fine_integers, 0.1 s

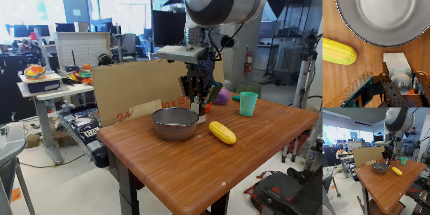R 614 45 37, 0 1 -100, 100 4 0, 31. Camera 243 430 242, 77 -53 -35, -57 -82 -1
61386,4496,3738,-21725,-22611,-20,3083

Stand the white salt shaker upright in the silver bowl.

61213,4469,3951,-21723,-22601,2,0
